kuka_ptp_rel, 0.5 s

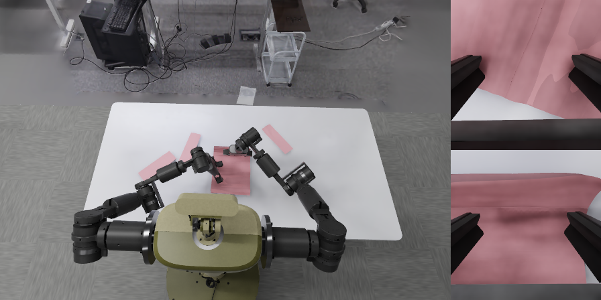R joints -41 96 48 -66 15 92 41, 536 -110 34, 34 0 -94, -1 -100 0, 78. L joints -121 -108 153 -75 -20 86 1, 429 -11 7, 12 -28 -95, -93 -37 -1, 78. Camera -142 -41 1379, 46 0 -89, 4 -100 2

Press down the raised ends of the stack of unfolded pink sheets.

R: PTP_REL {A1 -0.09, A2 0.11, A3 -0.07, A4 0.07, A5 -0.23, A6 0.04, A7 0.33}
L: PTP_REL {A1 -0.13, A2 -0.23, A3 -0.15, A4 0.84, A5 0.00, A6 -0.50, A7 0.30}
